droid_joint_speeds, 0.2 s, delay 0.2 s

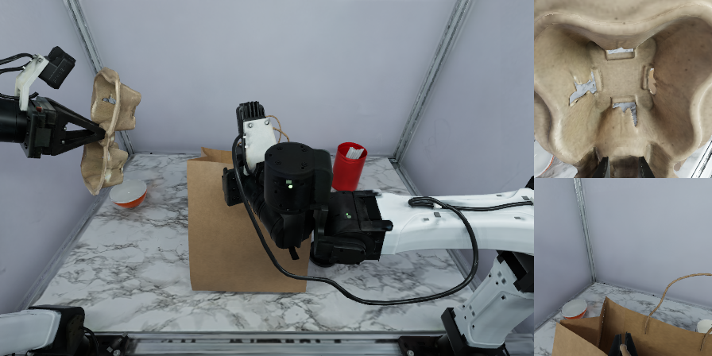R joints 84 97 88 9 57 4, 191 53 398, 89 45 0, 45 -89 -5, 3. L joints -3 62 103 -79 35 23, 201 289 429, 62 -61 -50, -70 -71 0, 21. Camera -176 7 647, 77 -1 -64, 0 -100 2

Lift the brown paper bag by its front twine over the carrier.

[0.03, 0.09, 0.07, -0.01, 0.05, -0.07, 1.00, 0.00, 0.00, 0.00, 0.00, 0.00, 0.00, 1.00]
